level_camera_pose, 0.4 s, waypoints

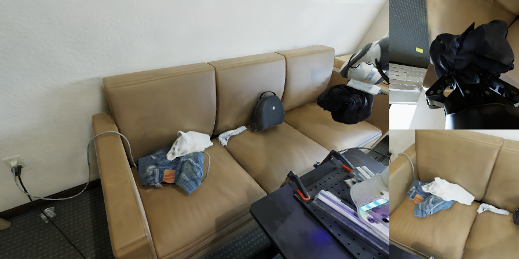R 1022 517 978, 35 87 36, -69 -2 72, 48. Camera 835, 4 67 74, 100 -6 0
R755629495535587536431498572048

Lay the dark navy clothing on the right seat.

R761631497536587534432500573009
